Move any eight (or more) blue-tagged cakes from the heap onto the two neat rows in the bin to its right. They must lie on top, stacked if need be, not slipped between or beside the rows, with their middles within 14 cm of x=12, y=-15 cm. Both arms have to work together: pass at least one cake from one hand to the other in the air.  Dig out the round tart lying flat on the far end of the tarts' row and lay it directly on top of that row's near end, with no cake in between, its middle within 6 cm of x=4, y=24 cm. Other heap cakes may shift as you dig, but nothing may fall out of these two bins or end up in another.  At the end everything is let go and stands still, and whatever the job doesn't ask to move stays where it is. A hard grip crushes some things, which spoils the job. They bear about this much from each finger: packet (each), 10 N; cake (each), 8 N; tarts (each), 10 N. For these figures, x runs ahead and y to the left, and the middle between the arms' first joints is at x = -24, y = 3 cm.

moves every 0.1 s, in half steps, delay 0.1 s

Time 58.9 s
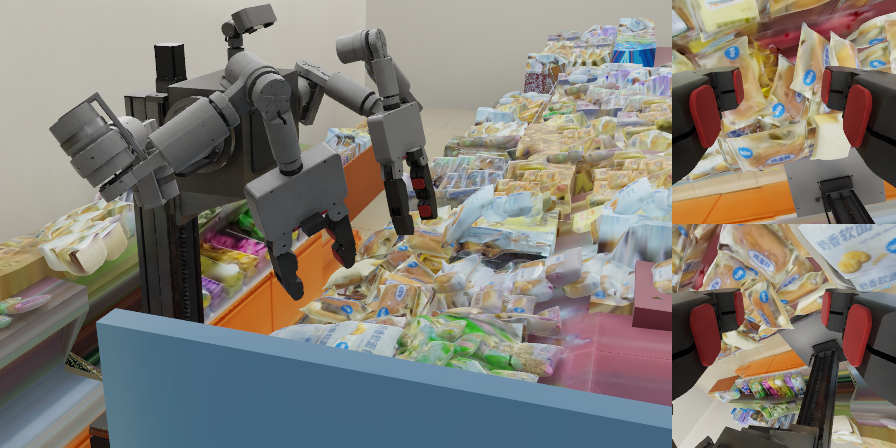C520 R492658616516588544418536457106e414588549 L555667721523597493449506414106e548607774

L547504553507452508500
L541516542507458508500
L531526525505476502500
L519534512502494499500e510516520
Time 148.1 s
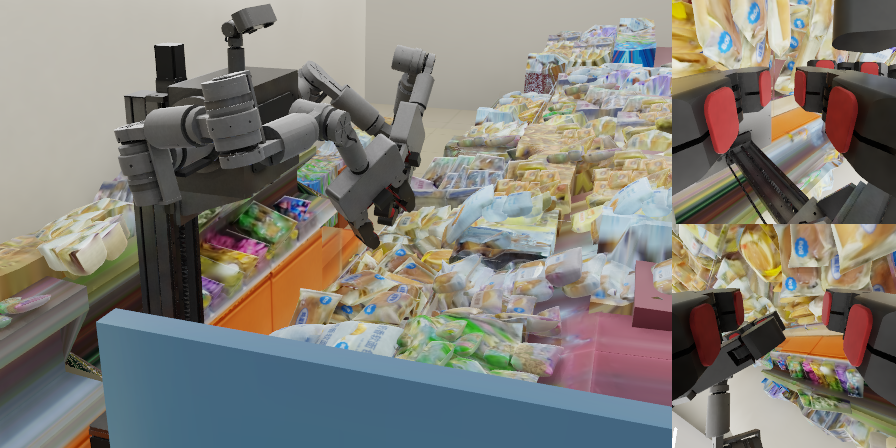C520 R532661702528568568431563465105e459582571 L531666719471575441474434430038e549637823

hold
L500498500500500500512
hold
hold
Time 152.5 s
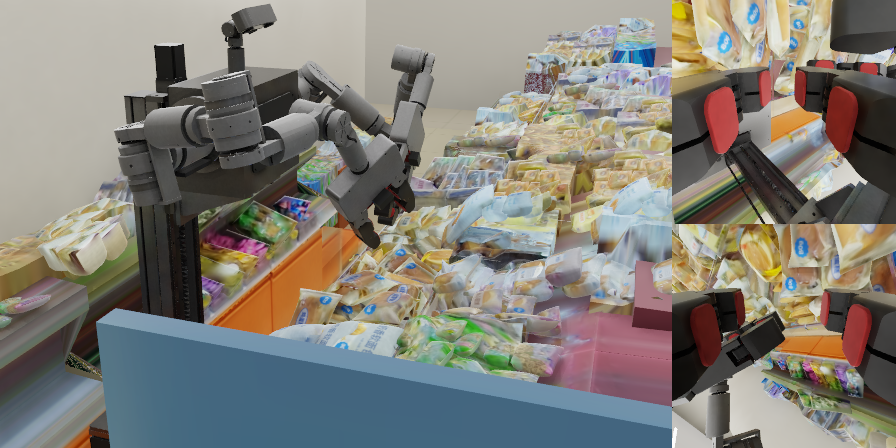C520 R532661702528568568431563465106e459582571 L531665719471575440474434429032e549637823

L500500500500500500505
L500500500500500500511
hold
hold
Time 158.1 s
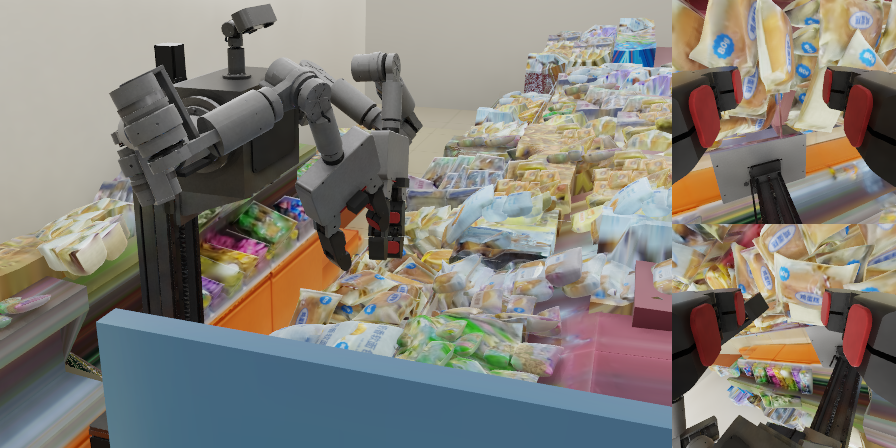C520 R513655652520581555433553448104e433579555 L532680695497594467459469414106e549621780

hold
hold
hold
hold
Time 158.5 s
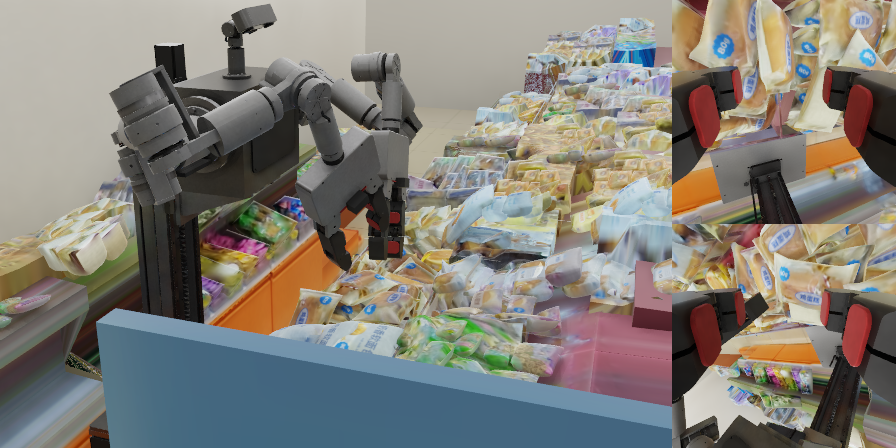C520 R513655652520581555433553448106e433579555 L532680695497594467459469414106e549621780

hold
hold
hold
hold
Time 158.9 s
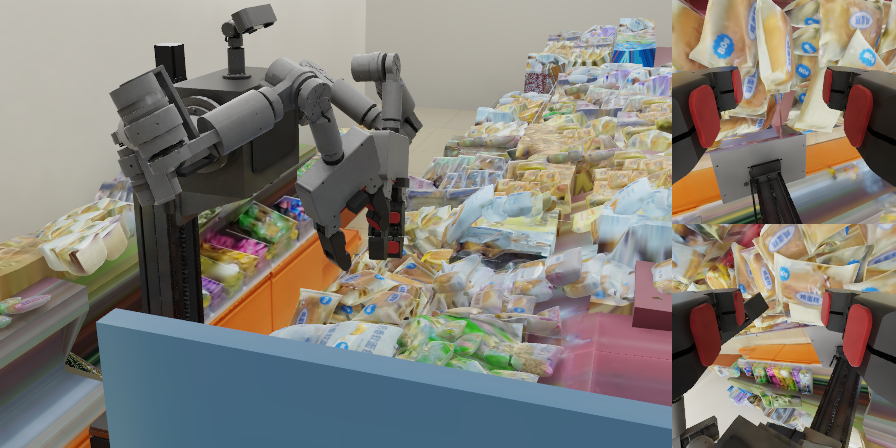C520 R513655652520581555433553448106e433579555 L532680695497594467459469414106e549621780

hold
hold
hold
hold
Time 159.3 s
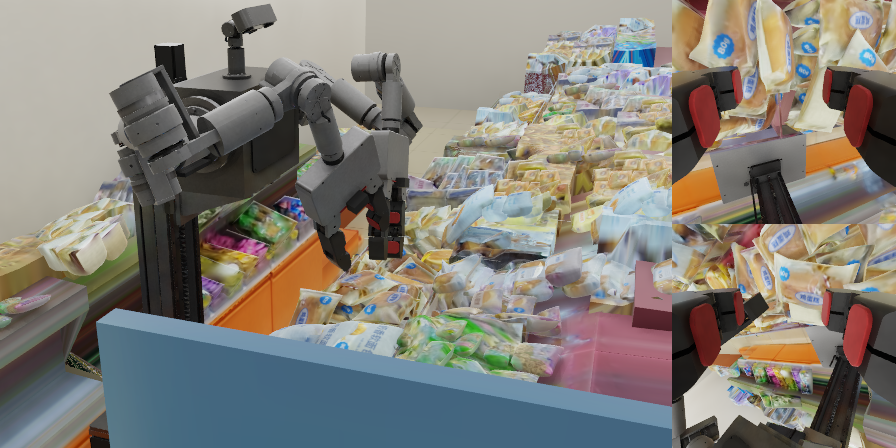C520 R513655652520581555433553448106e433579555 L532680695497594467459469414106e549621780

hold
hold
hold
hold
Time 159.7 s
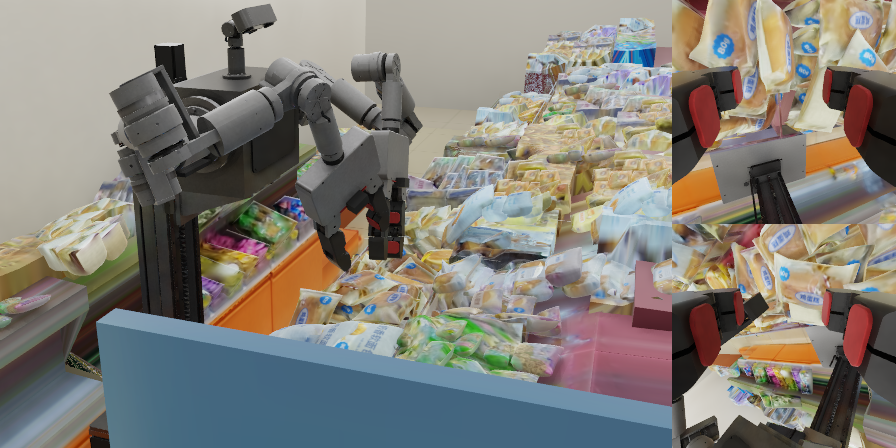C520 R513655652520581555433553448105e433579555 L532680695497594467459469414106e549621780

hold
hold
hold
hold
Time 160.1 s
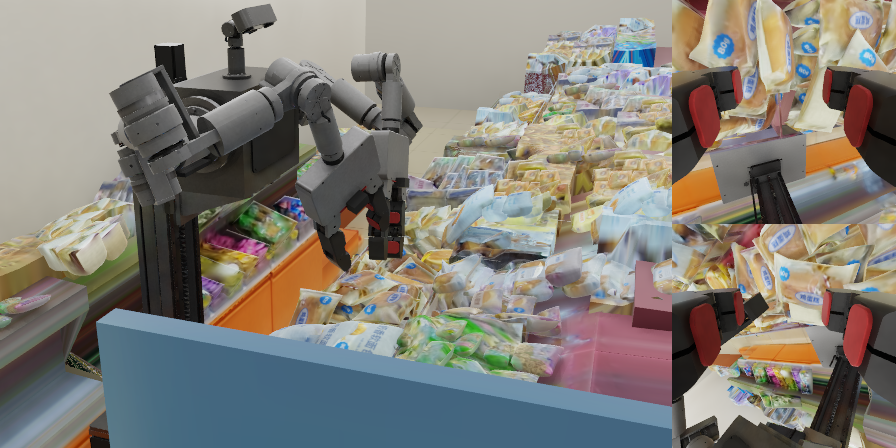C520 R513655652520581555433553448104e433579555 L532680695497594467459469414106e549621780

hold
hold
hold
hold
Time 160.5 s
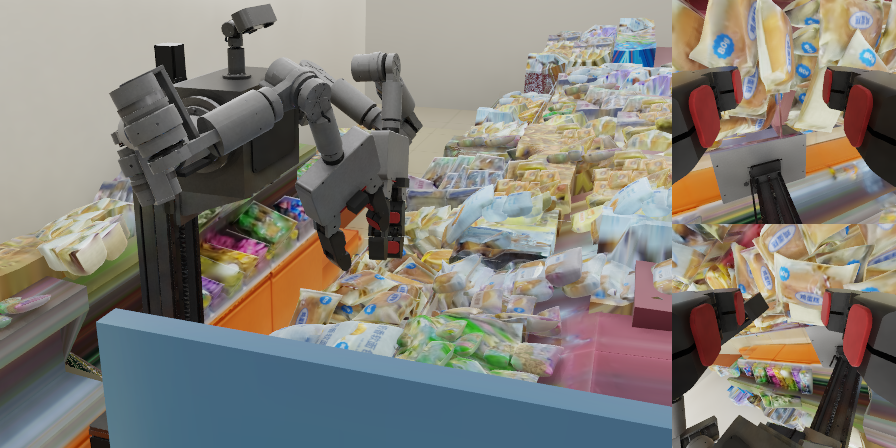C520 R513655652520581555433553448104e433579555 L532680695497594467459469414106e549621780

hold
hold
R502500499500500500464 L499506498500500500467
R500500500500500500466 L499514496500500500467
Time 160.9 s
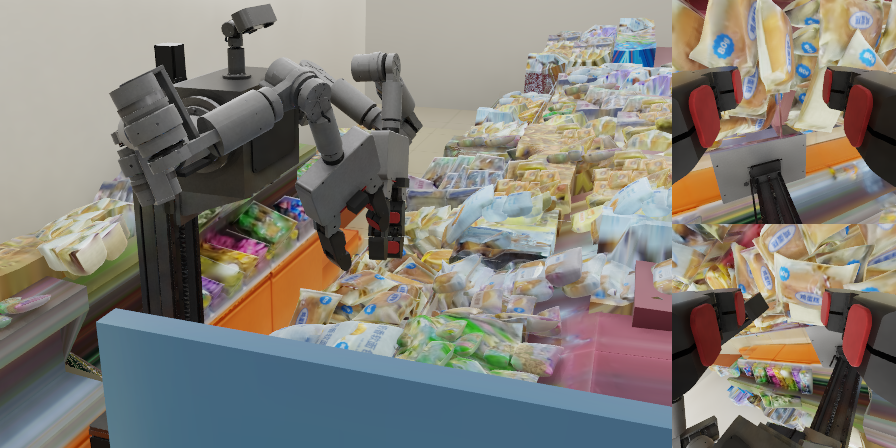C520 R513655652520581555433553448066e433579555 L532680695497594467459469414070e548621780

L500518496
R500500500501500502506 L500518496500500500510e489524493
L500516494e488526492
L500518494
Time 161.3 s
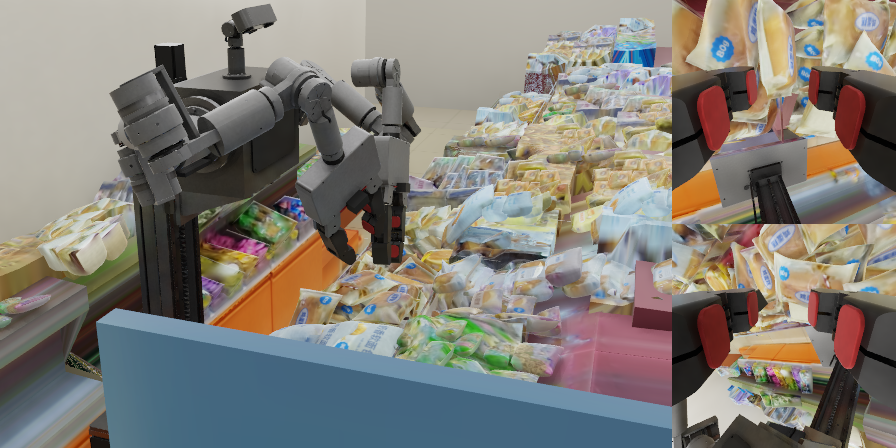C520 R513655652520581555433552448063e433579555 L532684694497595468459469414063e547624779

R500500500500500500540 L498518494500500500506
R500500500500500500540 L500518494
R500500500500500500509 L500518494
L500516494
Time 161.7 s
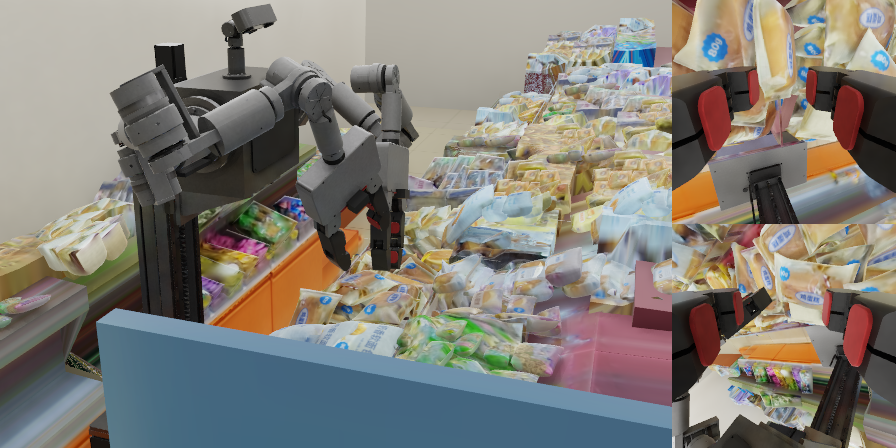C520 R513655652520581555433552448106e433579555 L532687692497594467459469414065e546627779

L500516494500500500509
L500516494
L500514494e490518497
R500498500 L500514496500500500510e490518497
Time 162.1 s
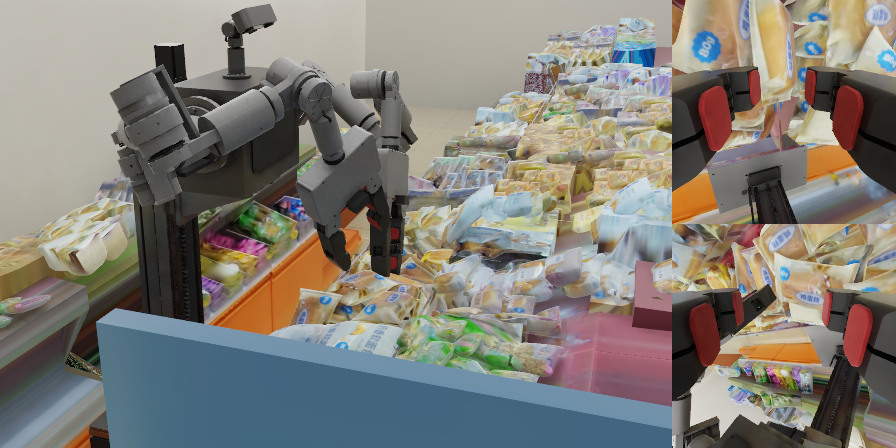C520 R513655652520581555433552448106e433579555 L532690691497594467459469414077e545629779

L499514496
L499512496
L502510493500500500496
L505508490500498500492
